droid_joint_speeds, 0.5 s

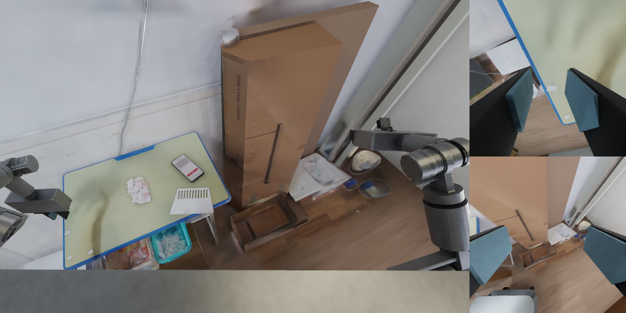R joints 126 -88 70 103 -2 -90 -159, 541 -399 372, 76 0 -65, -2 -100 -2, 82. L joints -129 -65 119 -15 -46 56 17, 417 663 69, -2 0 -100, 7 -100 0, 34. Torso joints 126. Base. Camera 73 0 866, 62 0 -79, 0 -100 0

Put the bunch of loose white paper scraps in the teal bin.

[0.04, 0.00, 0.00, 0.02, 0.01, -0.06, 0.00, 0.00, 0.00, 0.01, 0.04, 0.00, -0.04, 0.00, 0.00, 0.59, -0.015, 0.000, 0.000, 0.000]
